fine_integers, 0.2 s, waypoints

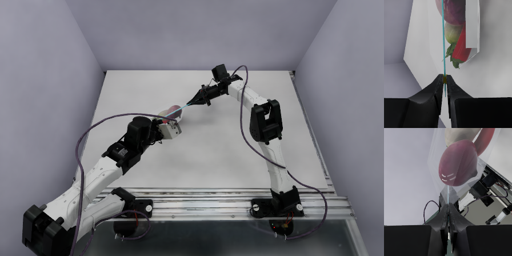R 428 52 148, -18 92 -34, -58 -38 -72, 2. L 296 202 175, 81 -27 -52, -58 -37 -72, 6. Camera -117 43 856, 50 0 -86, -1 -100 0
42780,5166,14780,-19043,4925,5962,227,29582,20196,17477,-19590,15211,-13175,626

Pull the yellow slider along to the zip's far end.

42780,5166,14580,-19066,4995,5876,0,28990,21400,17277,-19562,15271,-12985,0
